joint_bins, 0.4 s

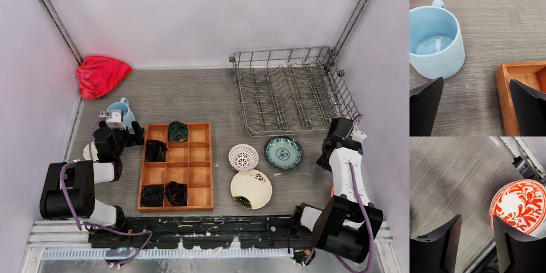R joints -22 65 42 -46 25 19, 176 -437 99, 15 -52 -84, -72 -64 26, 40. L joints 3 84 18 49 10 -2, 370 297 87, 95 -12 -30, -9 -99 9, 85. Camera -170 -5 965, 49 1 -87, -1 -100 -2

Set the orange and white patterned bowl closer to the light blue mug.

126 128 125 131 129 128 120 128 128 128 128 128 128 255
